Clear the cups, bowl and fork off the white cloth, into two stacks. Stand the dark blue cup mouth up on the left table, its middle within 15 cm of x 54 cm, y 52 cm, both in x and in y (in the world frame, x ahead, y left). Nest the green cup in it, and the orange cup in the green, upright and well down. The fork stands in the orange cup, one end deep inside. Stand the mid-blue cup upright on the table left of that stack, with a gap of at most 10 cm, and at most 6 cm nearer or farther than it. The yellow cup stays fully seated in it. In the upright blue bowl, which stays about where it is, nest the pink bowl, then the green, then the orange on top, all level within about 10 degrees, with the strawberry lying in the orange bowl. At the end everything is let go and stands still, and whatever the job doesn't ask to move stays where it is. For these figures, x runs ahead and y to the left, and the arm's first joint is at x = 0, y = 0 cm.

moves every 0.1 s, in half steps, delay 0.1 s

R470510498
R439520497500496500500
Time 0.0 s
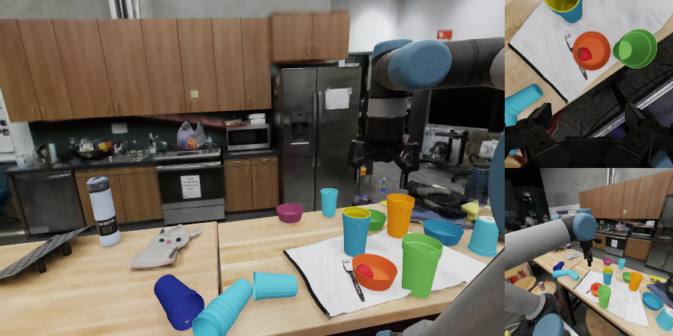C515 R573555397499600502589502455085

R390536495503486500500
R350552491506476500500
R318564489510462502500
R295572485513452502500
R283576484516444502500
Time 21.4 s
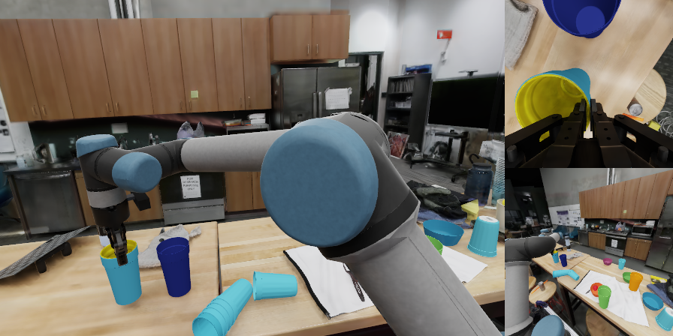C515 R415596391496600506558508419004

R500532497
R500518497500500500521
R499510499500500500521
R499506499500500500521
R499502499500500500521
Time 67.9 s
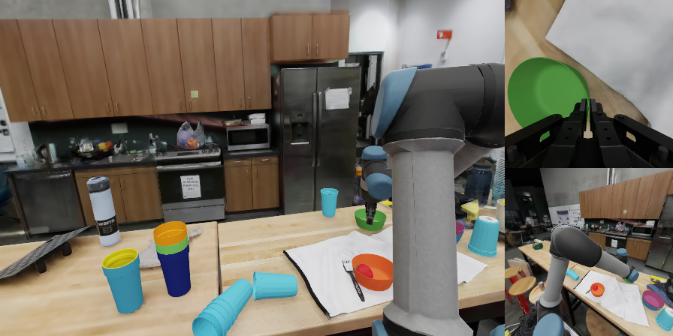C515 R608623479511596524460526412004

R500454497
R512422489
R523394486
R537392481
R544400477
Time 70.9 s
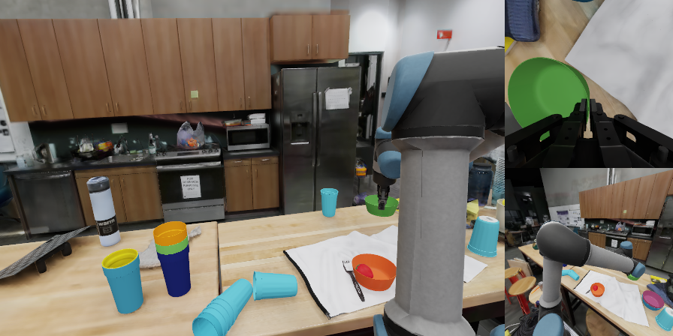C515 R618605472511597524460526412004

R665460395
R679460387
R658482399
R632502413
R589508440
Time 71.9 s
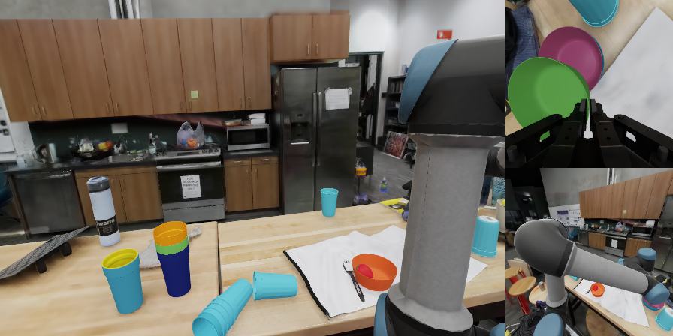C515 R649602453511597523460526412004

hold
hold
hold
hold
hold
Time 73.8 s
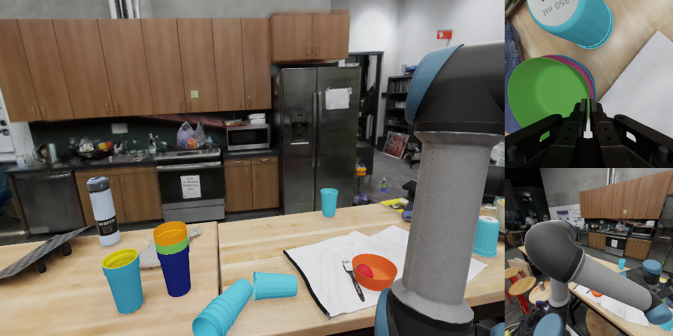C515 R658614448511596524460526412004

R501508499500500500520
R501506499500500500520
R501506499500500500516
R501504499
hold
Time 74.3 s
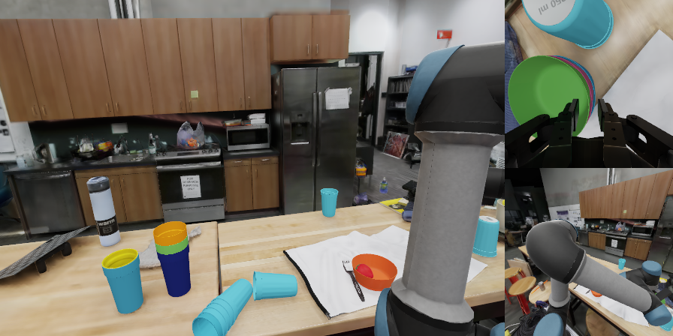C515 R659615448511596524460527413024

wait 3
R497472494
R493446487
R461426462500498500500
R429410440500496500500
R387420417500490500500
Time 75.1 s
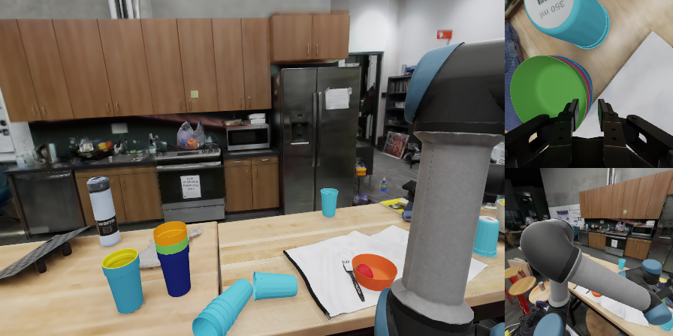C515 R656610445511596524460526412024

R354436399500486500500
R331458387500484500500
R317474381500482500500
R310490380500480500500
R306498378500480500500
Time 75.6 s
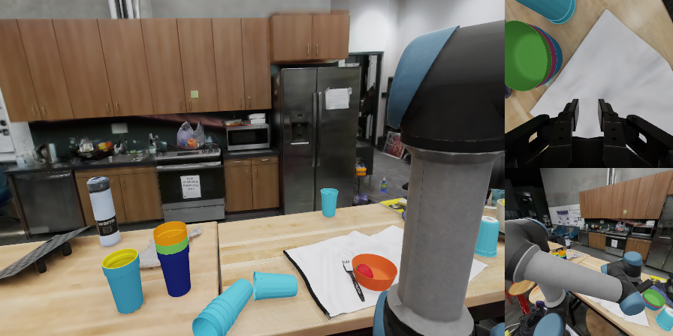C515 R633602429509597525466526410024

R306506378500480500500
R306512378500480500500
R306518378499480499500
R306524378499480499500
R316532383499482499505
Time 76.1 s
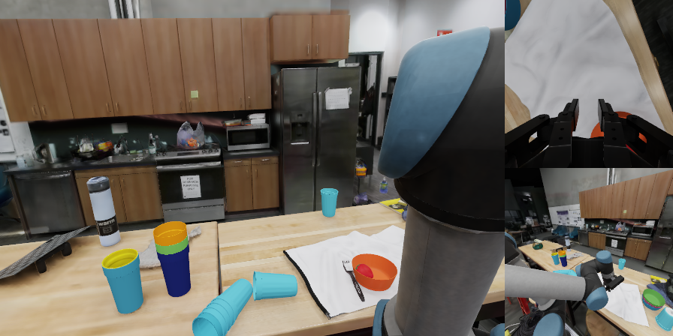C515 R604604412506597525476526406024

R324540388500482500505
R359548408500488500505
R389556427500492500505
R428544450
R457530469
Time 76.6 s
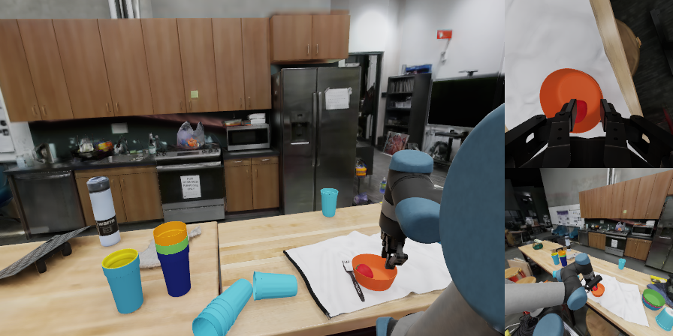C515 R582610398504597525483526405029

R476516484
R489506491
R494502497
hold
hold
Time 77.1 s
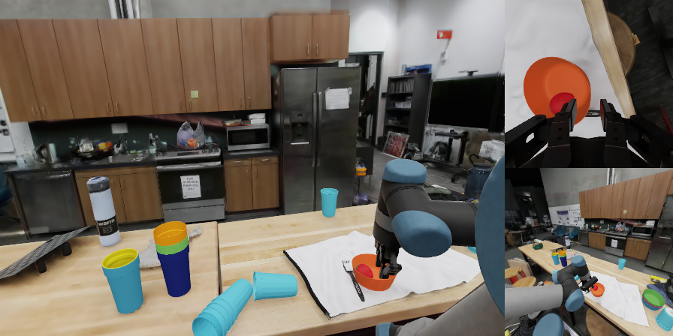C515 R579613395504597525483525405029

hold
hold
R501524504
R503550509
R504564513
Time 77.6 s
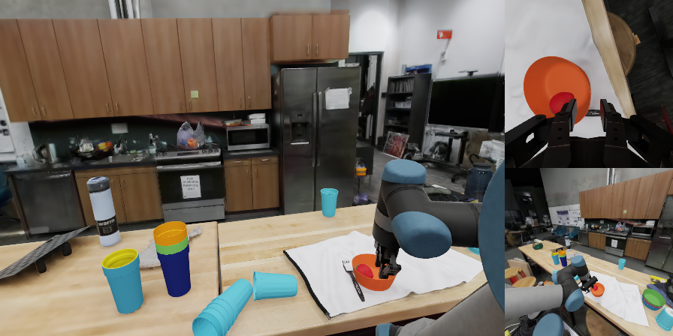C515 R579614396505597526483526405029

R504572516
R503556511
R501538507
R501522504500498500471
R501512501500498500471
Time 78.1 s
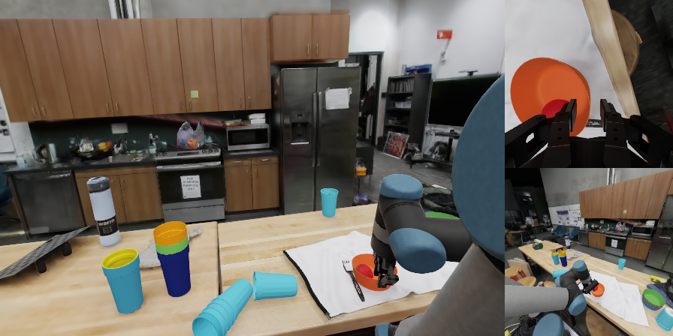C515 R579622398505597526483526405029

R500506500500498500471
R500504500
R500502500499500501478
R500502500499500501492
R506470503
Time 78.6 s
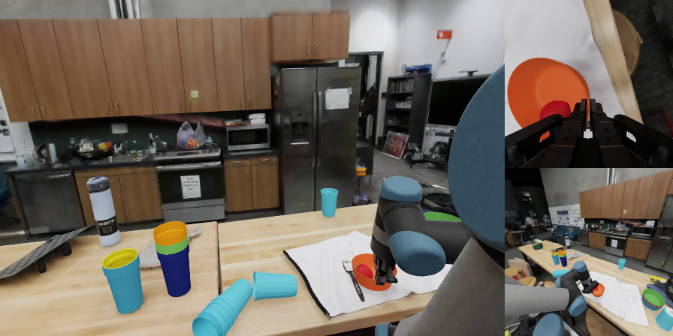C515 R579623398504597526484526405004

R508438506
R543408528
R577388551500502500496
R593398563
R600412567501504499496
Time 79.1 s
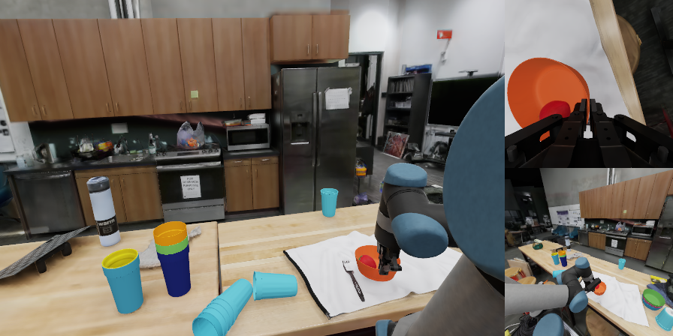C515 R585613401504597525483525405004

R577440551
R550460535
R528476520
R514486512
R507490507
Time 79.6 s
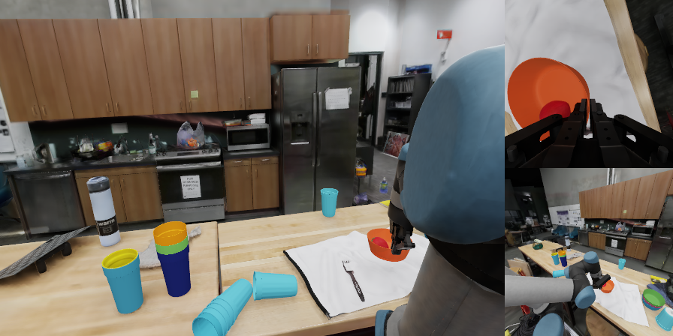C515 R594606407505597525482525405004

R504492504
R503494503
R501496501
hold
hold
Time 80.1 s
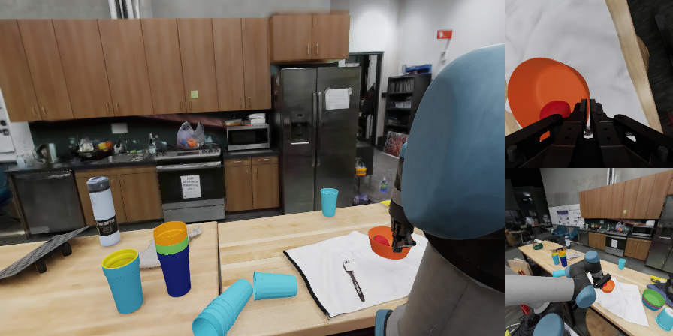C515 R594605408505597525482526405004

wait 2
R525494518
R552490534
R593480563500504500496
R630472586
R659466606500506500496
R677464619500508500496
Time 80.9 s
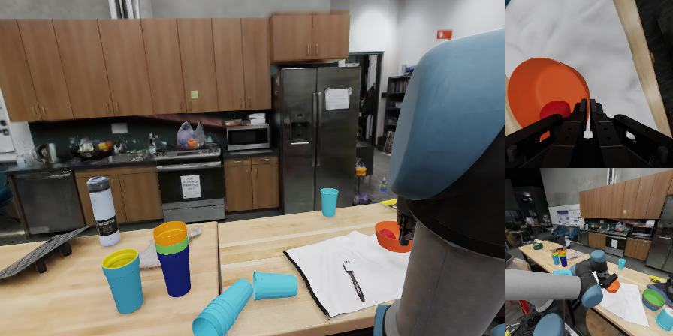C515 R606602416505597525481526405004

R689464626500508500496
R695464629500508500496
R692470626500508500496
R687478623500508500496
R657496604
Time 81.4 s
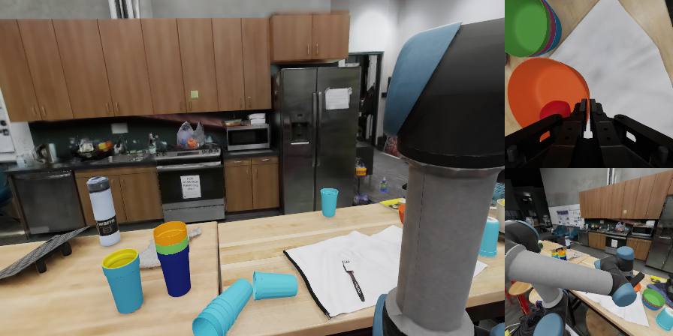C515 R634597435506597525477526406004

R632512587
R589516559
R556516535
R531512521
R515508510
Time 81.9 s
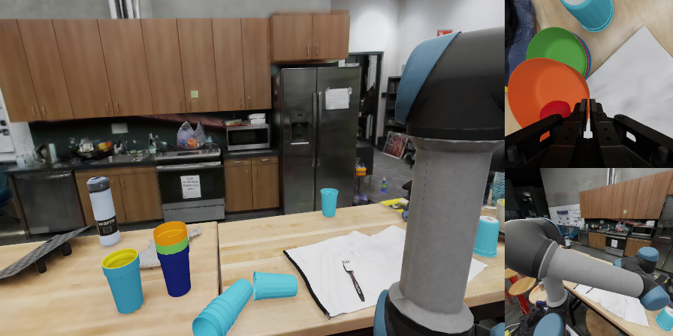C515 R649597444507597525475526407004

R507504504
R504504502
R501502501
hold
hold
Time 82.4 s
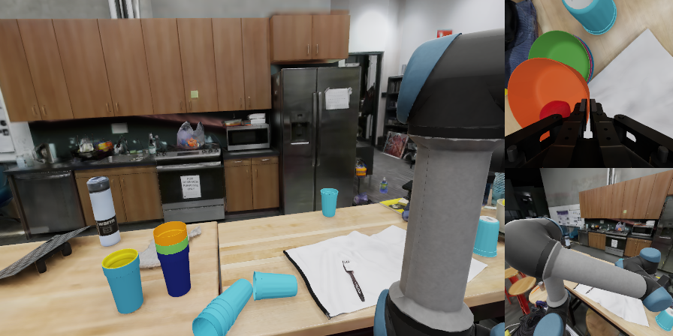C515 R651598445507597525475526407004

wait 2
R525502503
R551504507
R566522509
R575540509
R559556507
R541568505
R524566502
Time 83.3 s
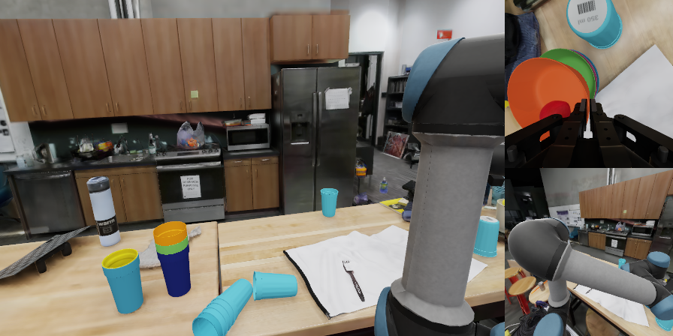C515 R660603447507597525475526407004

R511562500
R504546499
R500532497
R499520496499500501520
R499512496499500501520
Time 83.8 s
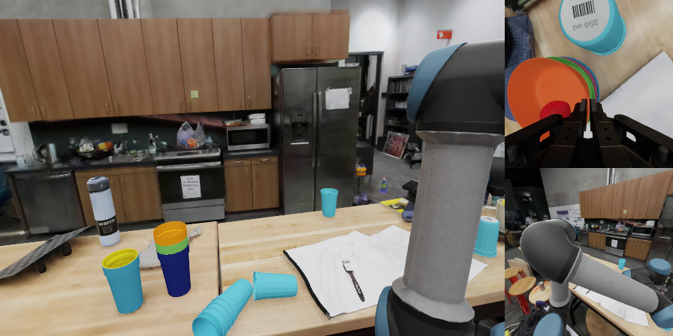C515 R661610447507597525475526407004

R499508496499500501520
R497506497500500500520
R497506497500500500516
R497504497
hold
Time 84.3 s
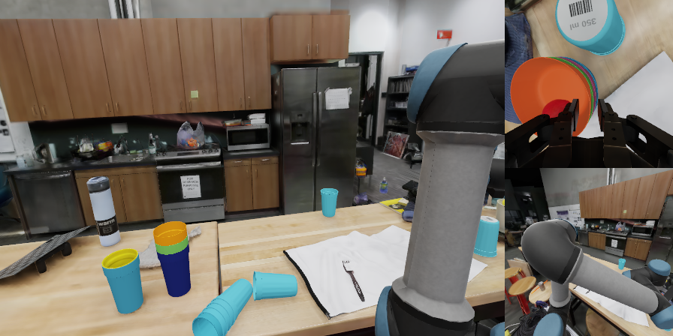C515 R661611447507597525475526407024

hold
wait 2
R496470493
R490444484
R447438462502486496500
R408440444502474490500
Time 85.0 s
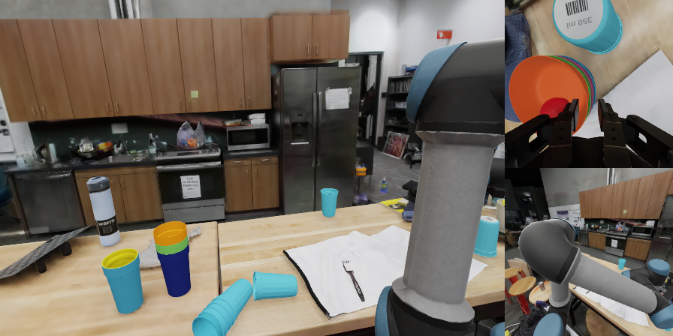C515 R660608445507597525476526406024

R367458428502448482500
R336478418503426475500
R320496412504410469500
R311508412504400466500
R308518412504394463500
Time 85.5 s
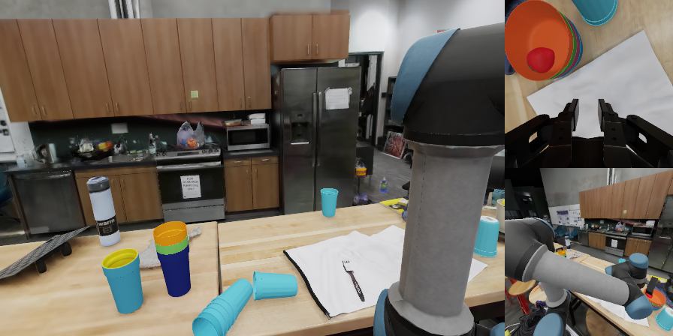C515 R638603434508595529510528405024

R305524412504392460500
R305528412504390460500
R305530412504390460500
R307534413504390460500
R307538413505390462500
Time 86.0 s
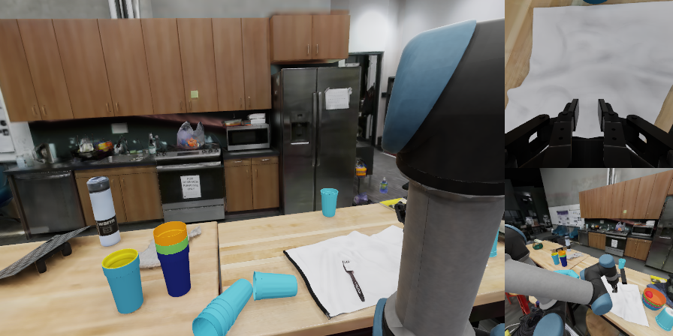C515 R612607423509593535560523424024

R308544415505390462500
R308548415505390462500
R319556418505402465505
R329562422505412468505
R363570437505436476505
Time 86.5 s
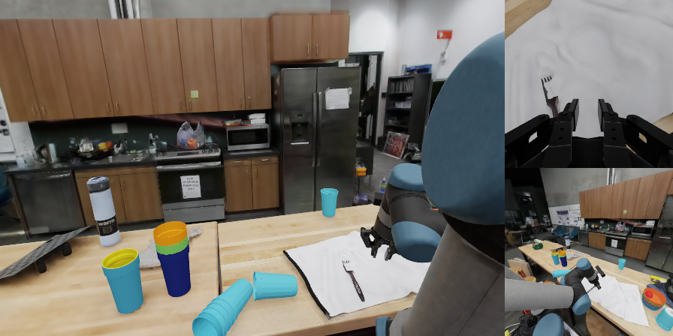C515 R583614410505591541595509469024

R394576449503454483505
R431560466502474490500
R458540479500486494500
R478524488500492497500
R489512494
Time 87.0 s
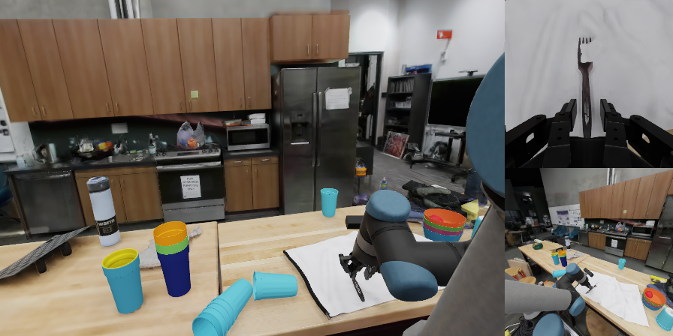C515 R568623403503590544600500492029

R494506497
R497502497
hold
hold
hold
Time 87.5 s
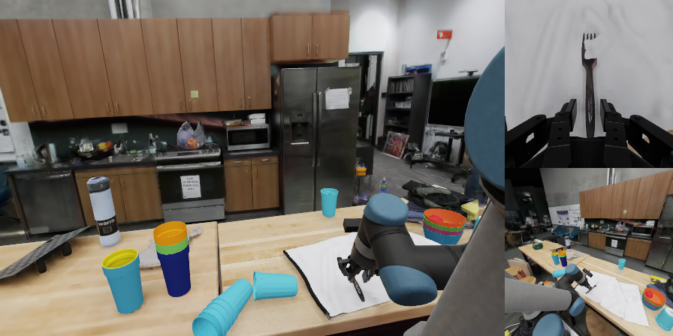C515 R567624403503590544600500493029

hold
R501510501
R503520503
R504530504
R504538504500498500500
R503532503
R503522503
R501514501
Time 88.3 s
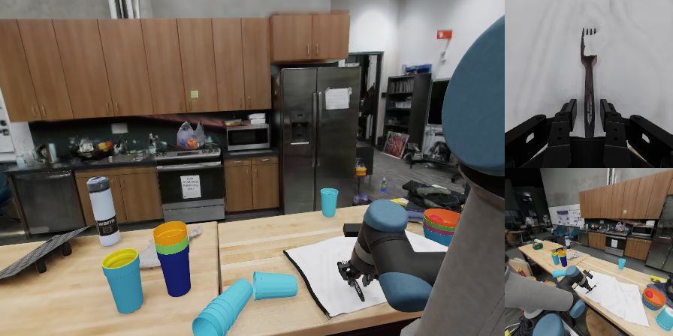C515 R567628403503590544600500494029

R501506501
hold
hold
hold
R500502500
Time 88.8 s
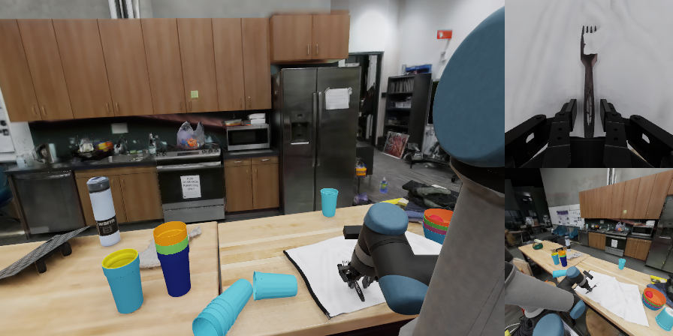C515 R567629403502590544600500494029

R500504500
R500506500
R500508500
R500508500
R500508500
R500508500
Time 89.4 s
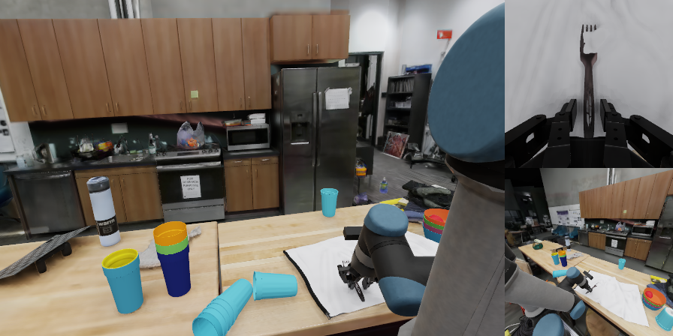C515 R568630403502590544600500494029

R500508500
R500508500
R500508500
R500500500
R500500500
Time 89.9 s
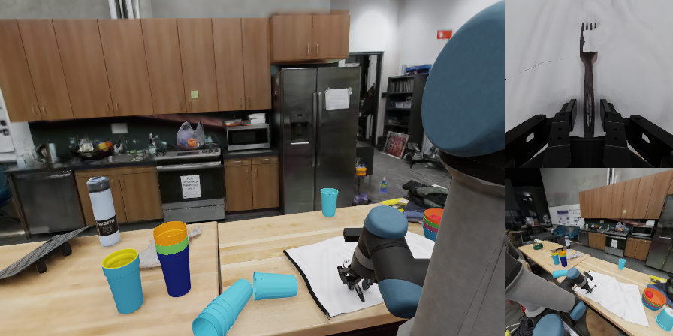C515 R568631404502590544600500494029

R499498499
R500496500
R500496500
R500496500500500500471
R500494500500500500471
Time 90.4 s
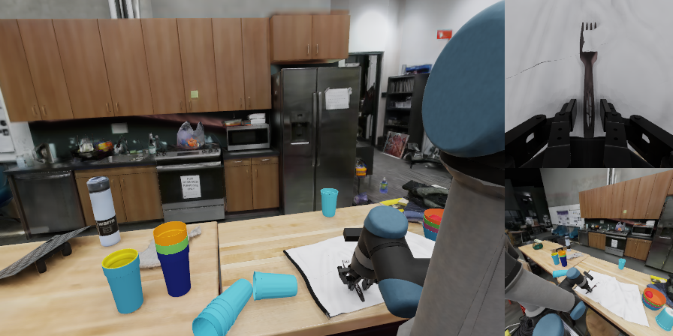C515 R568631403502590544600500494029

R500494500500500500471
R500496500
R499498501500500500478
R500498503500500500489
R500498503500500500489
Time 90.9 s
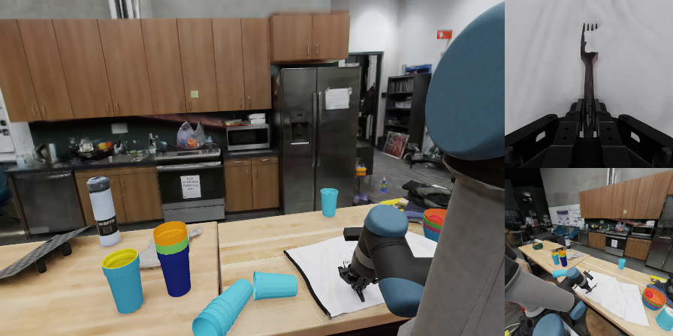C515 R568631403502590544600500494011

R500476503500500500489
R499456501
R493426501499502501490
R484400501496502501490
R479400501493504504490
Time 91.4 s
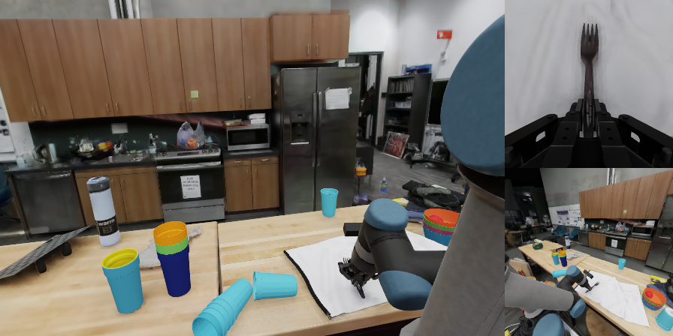C515 R567625404502590543600500494011

R475404499490504504490
R480430500493504504490
R486454500
R492474500
R494486500
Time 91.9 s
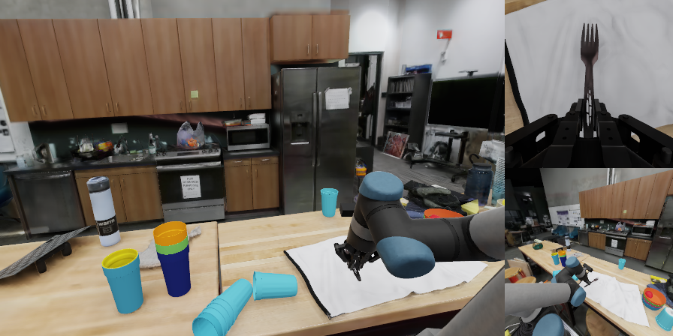C515 R564614404501592540600502492011

R497494500
hold
hold
hold
hold
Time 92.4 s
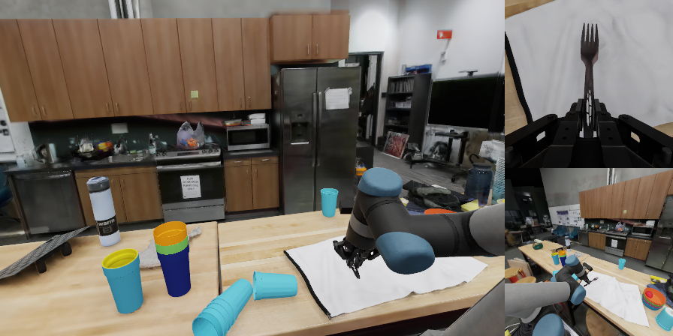C515 R564613404501592540600502492011

R487474501
R474446502496502501490
R436412506484506507490
R401386506473512512490
R361372508457518522490
R334366509441524528490
R312368508433530534490
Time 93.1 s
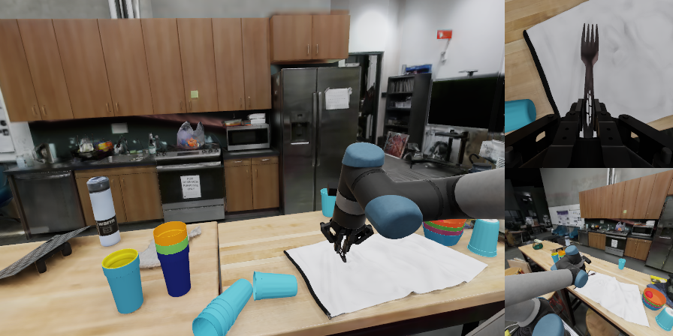C515 R553600405498595531599506487011

R299370509426532535490
R290374509423534538490
R286378511420534538490
R283382511420534538490
R282384512418534539490
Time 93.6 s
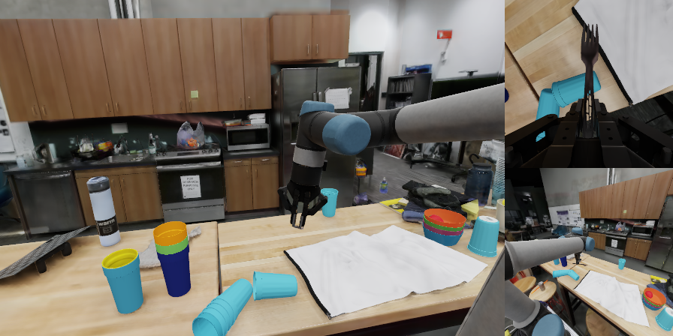C515 R520579407479597492592517465011

R280384513418534539490
R279386515418536539490
R278388516420536538490
R278388516420536538490
R276392517420534538490
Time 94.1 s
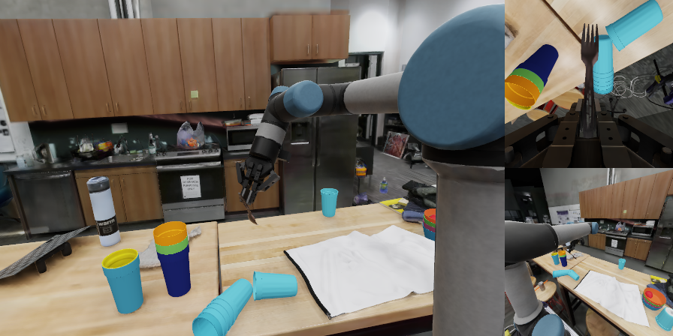C515 R487561409456580460580515442011

R275396519420534538490
R282410520430530534490
R287422521440526530490
R321456518456518520490
R352488516470512515490
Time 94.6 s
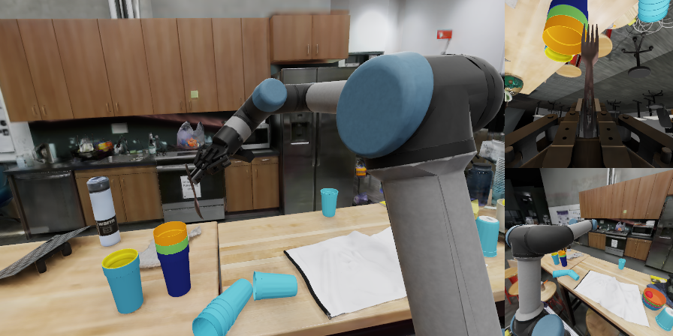C515 R454547412436553444568505427011

R399504510481508509490
R438510507490504504490
R466508505494502503490
R483506502
R491504503
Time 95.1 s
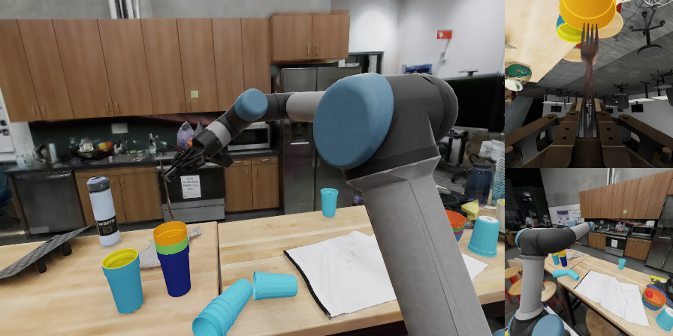C515 R442547413432546443565502424011

R496504501
R497502503
hold
hold
hold
